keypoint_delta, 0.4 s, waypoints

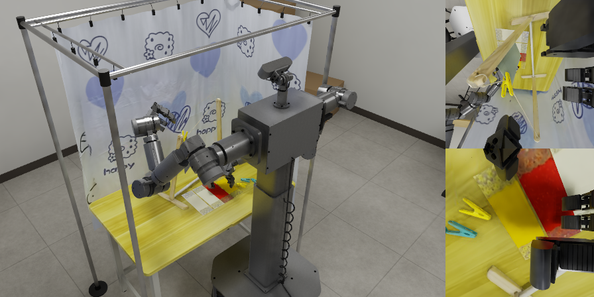R 2 1401 1705, 23 97 7, 88 -18 -45, 84, tips -60 -46 148, -84 -142 146, -60 -161 144, -6 -90 64. L -269 990 1658, 86 45 23, -50 69 53, 85, tips -59 66 139, -77 161 130, -56 188 129, -11 105 32. Camera 1458, 0 56 83, 100 0 0

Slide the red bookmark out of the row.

R501502499495500503503499499t500499500m500500500r500500500 L506494501478524490498523494t500501500i500499500r500500500
